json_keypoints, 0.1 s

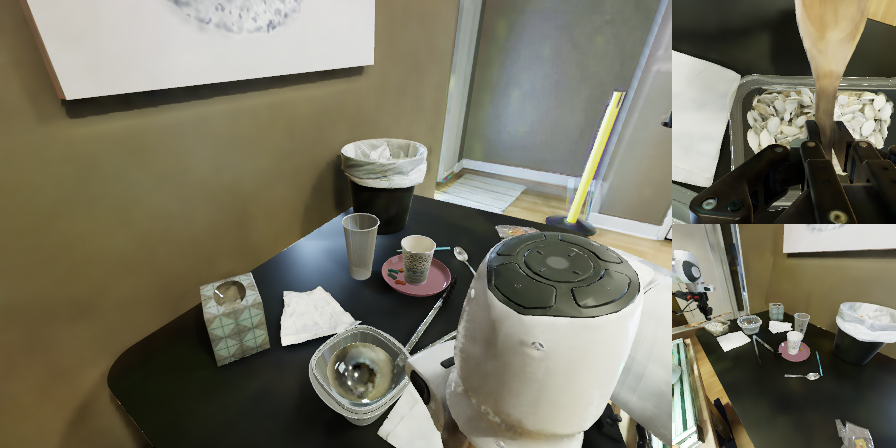R 230 381 116, 0 0 -100, -33 94 0, 16. Camera 224 569 568, 59 -65 -47, -75 -66 -4
{"arm": {"points": [230.4, 381.0, 235.5, 236.1, 363.6, 115.5, 224.2, 398.0, 115.5]}}

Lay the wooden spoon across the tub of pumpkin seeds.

{"arm": {"points": [240.5, 399.2, 208.2, 243.0, 388.7, 88.2, 236.5, 408.0, 88.1]}}
